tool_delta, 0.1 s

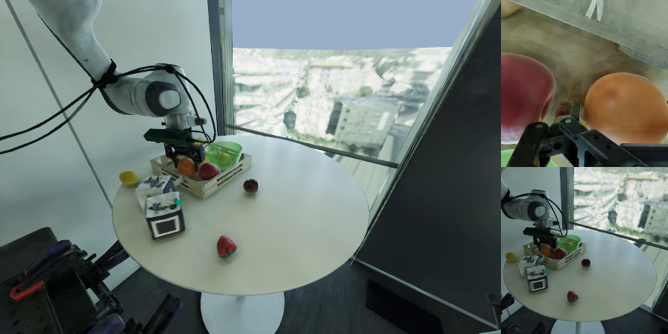R -234 344 571, 0 100 0, -97 0 24, 82. Camera 377, 2 50 87, 100 -3 0

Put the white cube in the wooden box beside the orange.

R508500471500500499499
